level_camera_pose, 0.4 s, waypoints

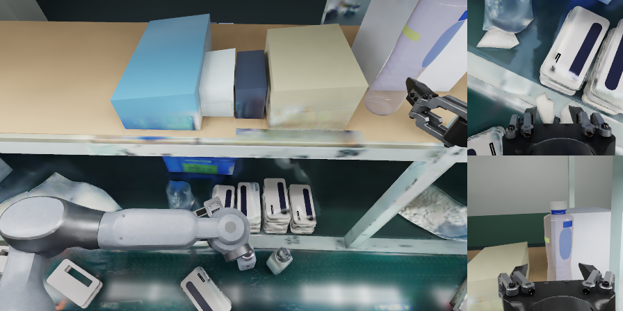R 271 193 257, 7 17 98, 100 2 -7, 83. L -37 788 242, -8 96 25, 91 -4 42, 53. Camera 869, 0 81 59, 100 0 0
R568548314507517598600502493083 L491697311492596525591496542053

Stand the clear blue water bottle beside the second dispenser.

R569547323526517595596500473082 L489703309491598515585500553052
